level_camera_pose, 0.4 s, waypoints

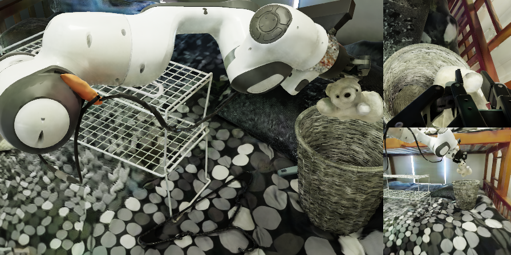R 350 503 825, 66 57 49, 75 -40 -53, 29. Camera 968, 0 62 79, 100 0 0
R588626456566557549575460447029

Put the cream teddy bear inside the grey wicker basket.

R591631459564561547576460448000
